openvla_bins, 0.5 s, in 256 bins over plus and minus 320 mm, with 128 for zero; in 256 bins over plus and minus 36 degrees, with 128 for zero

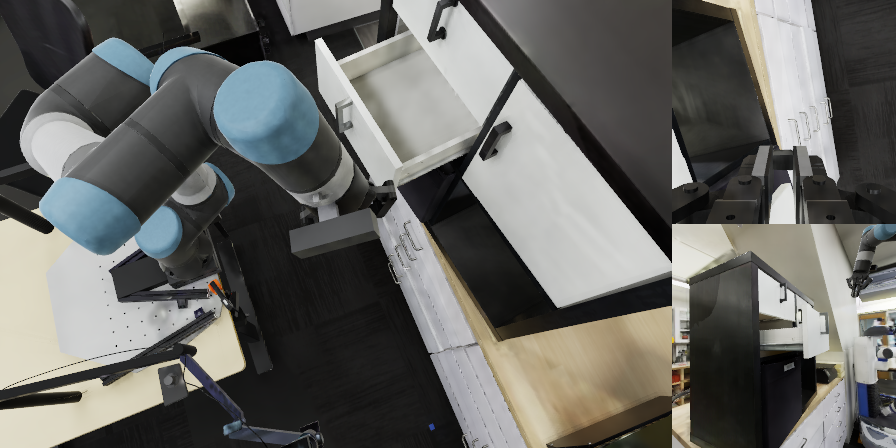R 38 -3 601, 34 32 88, -93 26 26, 10. Camera 1231, -1 -33 -94

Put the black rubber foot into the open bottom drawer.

150 73 135 139 126 87 1
